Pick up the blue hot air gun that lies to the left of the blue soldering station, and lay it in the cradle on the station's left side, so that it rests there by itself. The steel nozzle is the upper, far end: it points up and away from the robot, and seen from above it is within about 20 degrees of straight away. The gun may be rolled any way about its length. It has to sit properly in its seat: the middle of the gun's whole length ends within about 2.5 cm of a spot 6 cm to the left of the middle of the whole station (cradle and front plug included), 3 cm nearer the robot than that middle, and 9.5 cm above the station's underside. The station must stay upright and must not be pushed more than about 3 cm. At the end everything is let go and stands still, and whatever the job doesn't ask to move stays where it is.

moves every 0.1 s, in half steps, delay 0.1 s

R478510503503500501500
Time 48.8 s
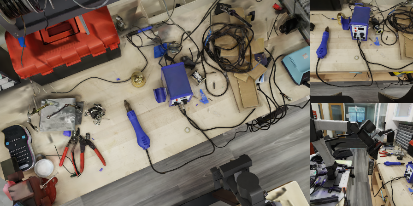C577 R558735247471567568592500539073

R453518506
R429530510505498502500
R422548512503500501500
R430564518500504500500
R433574519497508499500
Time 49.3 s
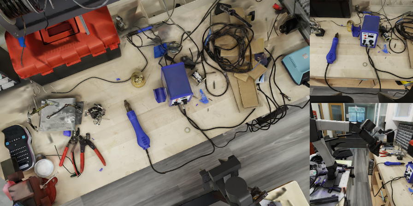C577 R546734248465561571590501544073

R433574519499508498500
R433568519501508497500
R433568521501508497500
R431570522502508499500
R436570522501508497500
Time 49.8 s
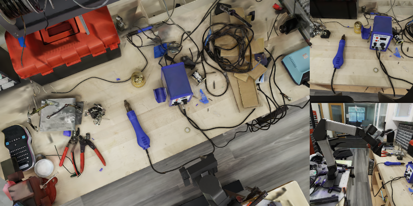C577 R531742250463559572589501545073

R433570521502508499500
R431570522504508499500
R434566523504508499500
R431562526504506501500
R430556529507506502500
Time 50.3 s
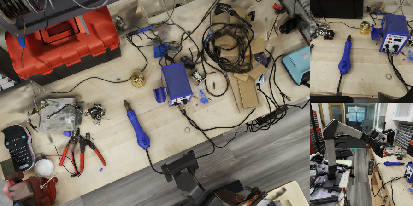C577 R517752253462557573589500546073

R428546531508506504500
R426542532508506504500
R433540532508504504500
R442538529507504502500
R455540522504506501500
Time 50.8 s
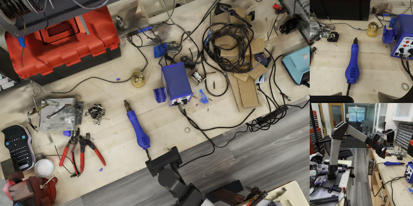C577 R503759258460554574589501547073

R470534517502506499500
R475534513
R479534512
R479536512
R481540507499504496500
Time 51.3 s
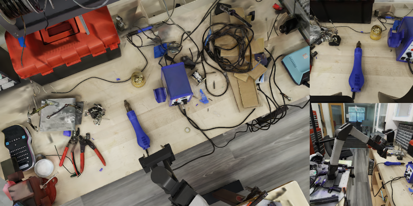C577 R497761261460551576589501546073

R485542505498504494500
R485540505498504494500
R484540508498504494500
R487536505498504494500
R492536503498504494500
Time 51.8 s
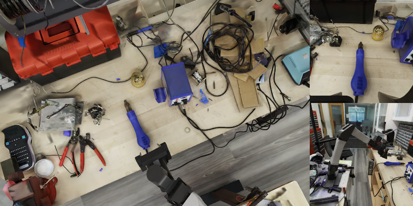C577 R493763262460551576589501546073

R498534501496504495500
R500534500496504495500
R500534500496504495500
R500534500496504495500
R499530498498504494500
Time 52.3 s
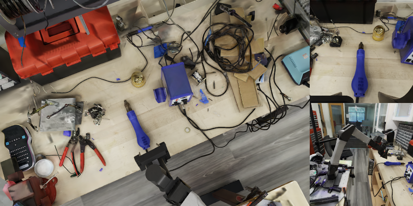C577 R493764263460551576589501546073

R501520497
R501508497
hold
hold
hold
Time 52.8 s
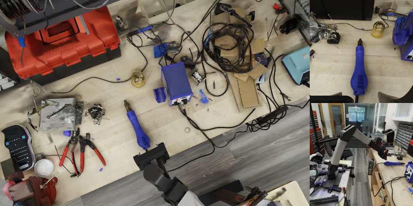C577 R493768262462552576590499544073

R488510521
R477520542
R465534563
R460542569
R474540564
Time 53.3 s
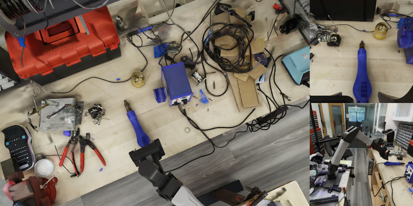C577 R487771268463552577590500544073

R477540561
R478538552
R474536547497494499500
R479534537497492497500
R485530529497492497500
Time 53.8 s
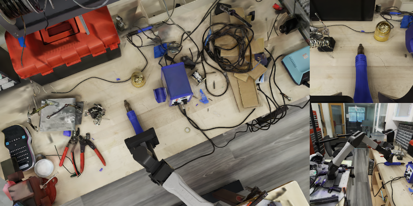C577 R482778279464551578591501541073

R493528522496492495500
R498528518496492495500
R499530515497492492500
R501528515497492492500
R500524513497492492500
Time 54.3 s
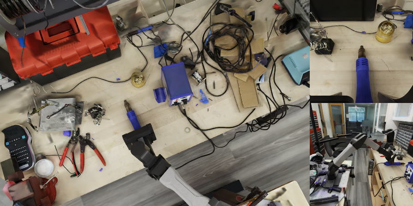C577 R479782283464550578591502541073

R500522513496492495500
R500522513496492495500
R500522513496492495500
R503522509495494493500
R504520505495494493500
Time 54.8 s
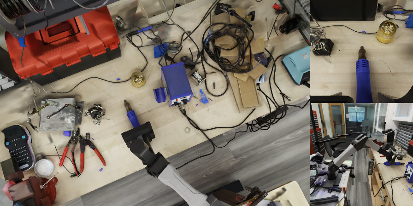C577 R478783285463550578591502541073

R507518502495492493500
R508516499495492493500
R508518499495492493500
R508518499495494493500
R508516499495494493500
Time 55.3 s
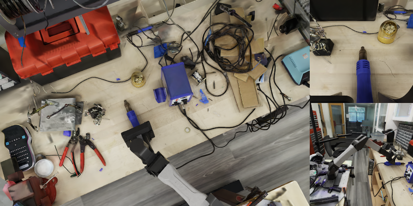C577 R478784286462550578591502542073

R508516497495496493500
R505514496496498495500
R502510495
R499504496
hold
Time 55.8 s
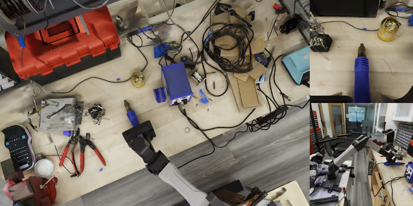C577 R479786286462553576590500544073

R498496501
R498496501
hold
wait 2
R498498501502500499460
R500498500502500499460
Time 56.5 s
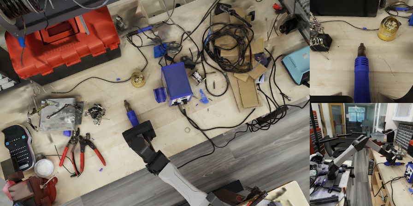C577 R479786286462553576590500544066

R500498500500500500460
R501498502500500500462
R501498502500500500468
R500498500500500500469
R500498500500500500469
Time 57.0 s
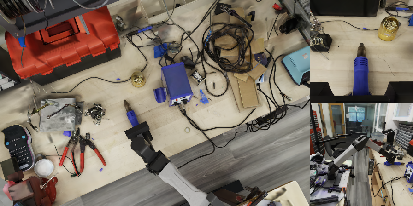C577 R479786286462553576590500544032

R500490500
R500484500
R500468500
R498456501
R499428503510506505490
R498402505520510510490
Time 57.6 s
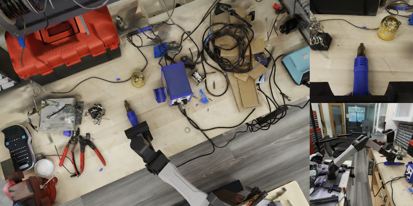C577 R480786285463555575590499544032

R502364512532516514490
R506324517543522519490
R501328515541518522490
R493334517538514525490
R489352518533510527490
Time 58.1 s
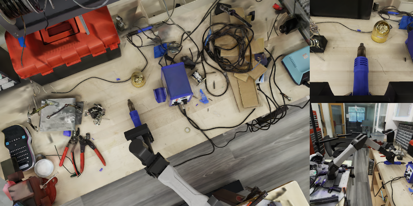C577 R482781285470551580592494539032

R502338525539514527490
R505354521536512524490
R511322526543516527490
R506328523541514526490
R503338520537512527490
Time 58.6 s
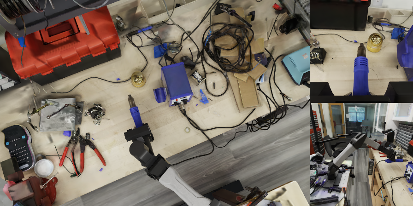C577 R483773288472543586594492534032

R500356513530508526490
R518344528534512526490
R519356525532510525490
R535330541540514529490
R529338534537512527490
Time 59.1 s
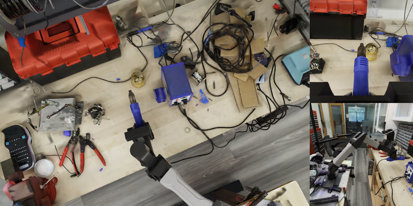C577 R483767290473536589595492531032

R528346531534512526490
R542354542530510526490
R557362554527508522490
R548368547525506523490
R548368547525504523490
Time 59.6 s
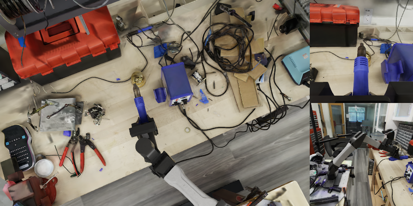C577 R489762296477531592596492527032

R544372546525502523490
R537376544525498523490
R532378542525496523490
R529378541527496522490
R522378533527498522490
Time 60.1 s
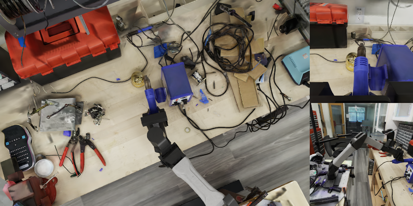C577 R497762304478532592596493526032

R526380533528502520490
R531384536528504520490
R534386537528506520490
R538388537528508520490
R542390541527510518490
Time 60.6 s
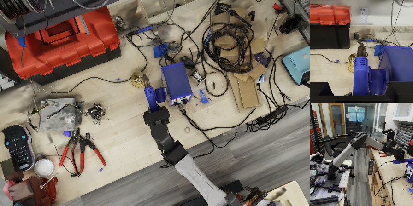C577 R497762306473532591595496530032

R546394541527512518490
R549396544527512516490
R549396542527514516490
R548396540527516516490
R549396538528516514490
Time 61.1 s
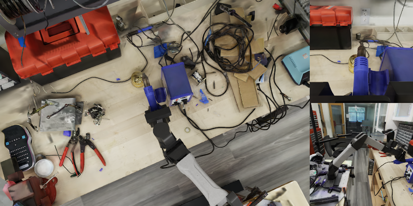C577 R497761307469532590594497533032

R549398538528518514490
R549398538528518514490
R549398538526518514490
R547400537526518514490
R545406533524518513490
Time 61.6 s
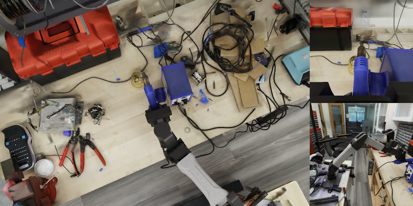C577 R498760308469530590594498534032

R544410529523518511490
R543416525521516512490
R534430520518514509490
R503452501511502509490
R462472482506490506490
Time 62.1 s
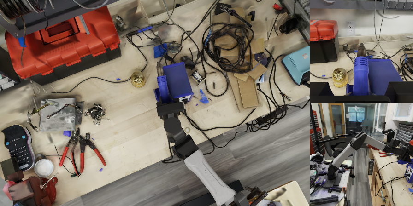C577 R511751316481521596598497520032

R441488472504484505490
R447498474501484504490
R467502484499488503490
R493502498498494501490
R506500506
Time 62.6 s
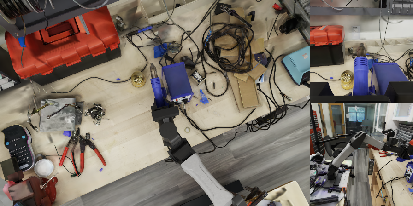C577 R503749311475518595597499525032

R514500510
R513500508
R510500505
hold
hold
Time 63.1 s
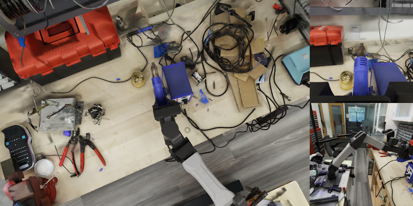C577 R504749313476518595597499525032

R497500497
R495500498
R497500497
R501516502497498499490
R504534505
R506552506496498499490
R507566508493500498490
R510570509493500498490
R506568513
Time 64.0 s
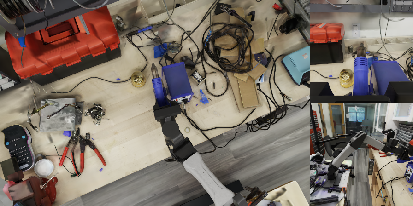C577 R505751312475520595597499526032

R504574511
R503578509
R501578508
R501582508495500498490
R501586510495500498490
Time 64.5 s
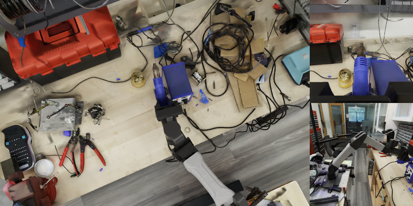C577 R506752313475518595597500526032

R501590510492500496490
R501592510492502494490
R501596510492502494490
R501596510492502494490
R501596508490500495490
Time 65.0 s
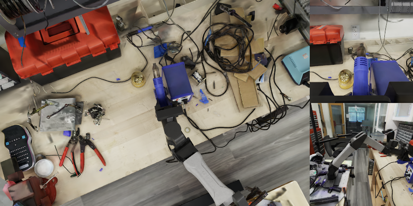C577 R505752313474516595597501526032

R503594508489500493490
R503594508489500493490
R503594508489502493490
R503594508489502493490
R504588505489502493490
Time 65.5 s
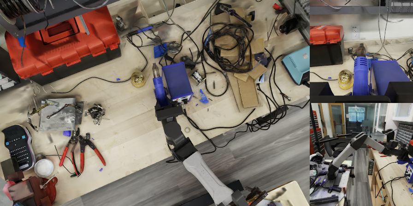C577 R505754314474516595597501526032

R503572501489500493490
R502540499492500496490
R498506501
hold
hold
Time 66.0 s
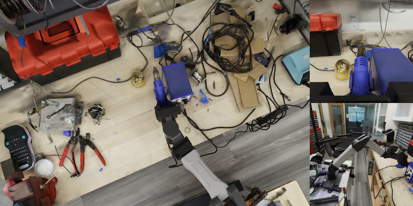C577 R506765314475521595597499526032

hold
hold
R498498501500500500514
R498498501500500500508
R500498500500500500508
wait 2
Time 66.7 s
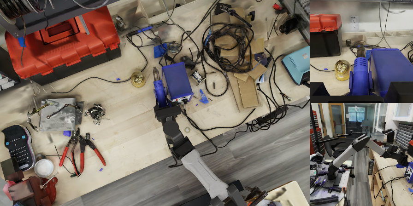C577 R506764314475521595597499525039

hold
hold
R499496485
R501492472
R507480447500500500535
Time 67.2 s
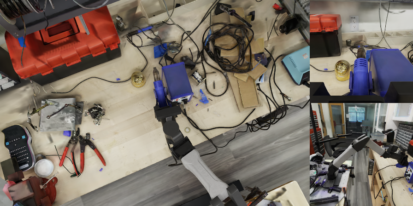C577 R506764314475521595597499525039

R517468428500500500535
R511454435503500501522
R520434436504504501500
R528426435505508502500
R533434429503508501500
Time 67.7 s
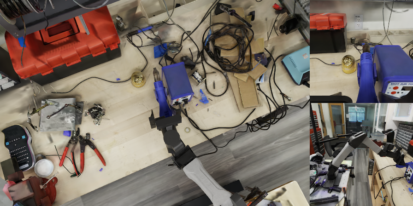C577 R506762304472523593596499529074

R529436431503506501500
R516456448
R513480466
R514500478497506497500
R517512483496506495500
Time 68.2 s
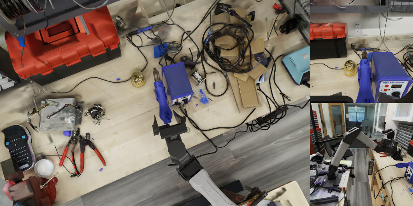C577 R508751297472519594596501528074

R517512481496506495500
R517512481496506495500
R514506485497504497500
R507492489
R502484495
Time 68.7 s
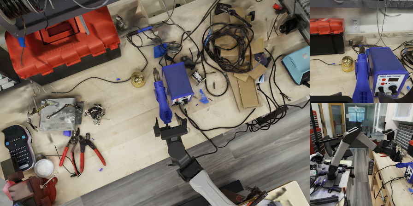C577 R510754295475521594597499526074

R501488497
hold
R499512498
R500514500
R500512500
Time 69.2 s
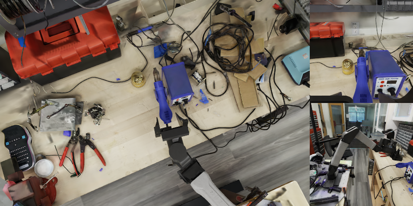C577 R511751294475520595597500525074

R498510501
R498508501
R498508501
R498506501
R498506501
R498506501
R498506501
R498506501
R498506501
R498506501
R498504501
R498506501
R498506501
R498504501
R498504501
R498504501
R498504501
R498504501
R498504501
R498504501
hold
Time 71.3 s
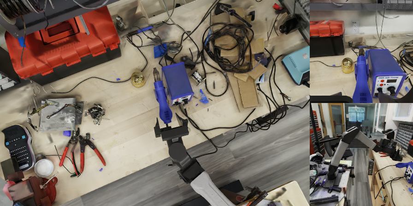C577 R511752294476521595597500525074

done
